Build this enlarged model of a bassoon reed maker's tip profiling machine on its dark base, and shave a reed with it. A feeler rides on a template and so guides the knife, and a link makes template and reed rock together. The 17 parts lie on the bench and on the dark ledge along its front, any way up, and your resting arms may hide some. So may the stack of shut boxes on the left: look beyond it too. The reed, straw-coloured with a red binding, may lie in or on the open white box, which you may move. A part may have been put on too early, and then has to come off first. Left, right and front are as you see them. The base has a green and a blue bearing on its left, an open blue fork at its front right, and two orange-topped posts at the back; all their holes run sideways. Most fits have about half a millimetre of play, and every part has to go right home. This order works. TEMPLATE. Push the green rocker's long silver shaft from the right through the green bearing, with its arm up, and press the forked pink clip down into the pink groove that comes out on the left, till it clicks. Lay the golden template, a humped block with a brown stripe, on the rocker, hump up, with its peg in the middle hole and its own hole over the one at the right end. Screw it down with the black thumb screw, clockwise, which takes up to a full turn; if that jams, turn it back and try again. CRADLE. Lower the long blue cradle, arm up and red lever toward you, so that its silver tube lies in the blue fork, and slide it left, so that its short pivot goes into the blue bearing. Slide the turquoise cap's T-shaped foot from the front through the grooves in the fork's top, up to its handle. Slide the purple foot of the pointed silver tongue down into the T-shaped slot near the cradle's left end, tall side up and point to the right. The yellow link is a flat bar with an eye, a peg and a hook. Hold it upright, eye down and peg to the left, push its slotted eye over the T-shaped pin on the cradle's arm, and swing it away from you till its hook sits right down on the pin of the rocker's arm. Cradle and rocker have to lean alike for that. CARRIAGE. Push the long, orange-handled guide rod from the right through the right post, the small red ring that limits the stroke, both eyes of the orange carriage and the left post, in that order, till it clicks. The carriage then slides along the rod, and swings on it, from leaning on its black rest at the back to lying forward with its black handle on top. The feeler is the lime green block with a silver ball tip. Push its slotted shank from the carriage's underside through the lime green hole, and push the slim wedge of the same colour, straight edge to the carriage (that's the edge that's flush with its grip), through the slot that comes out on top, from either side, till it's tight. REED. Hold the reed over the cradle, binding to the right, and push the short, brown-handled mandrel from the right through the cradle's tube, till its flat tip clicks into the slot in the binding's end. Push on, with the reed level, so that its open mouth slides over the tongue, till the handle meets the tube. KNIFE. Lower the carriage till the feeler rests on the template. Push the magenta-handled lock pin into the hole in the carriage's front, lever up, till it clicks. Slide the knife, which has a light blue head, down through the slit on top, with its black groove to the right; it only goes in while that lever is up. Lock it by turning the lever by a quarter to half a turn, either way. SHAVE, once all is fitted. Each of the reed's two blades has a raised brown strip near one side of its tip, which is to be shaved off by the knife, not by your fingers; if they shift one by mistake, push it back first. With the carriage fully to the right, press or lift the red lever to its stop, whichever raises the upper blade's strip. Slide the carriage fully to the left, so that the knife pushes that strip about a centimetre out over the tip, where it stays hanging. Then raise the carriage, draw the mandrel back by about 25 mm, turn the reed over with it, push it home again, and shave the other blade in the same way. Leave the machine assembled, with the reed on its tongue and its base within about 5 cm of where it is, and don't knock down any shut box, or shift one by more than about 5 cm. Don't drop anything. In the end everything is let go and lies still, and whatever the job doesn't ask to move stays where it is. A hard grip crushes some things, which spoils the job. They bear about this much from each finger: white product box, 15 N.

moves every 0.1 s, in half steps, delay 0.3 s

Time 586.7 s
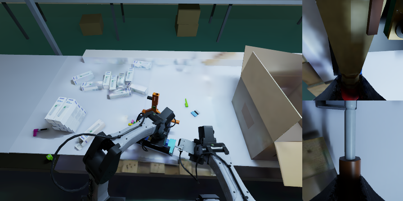C551 R550698324488593533532472591020 L512697336520598504534489593020

L500504504
L500504504
L500504504
L500504502
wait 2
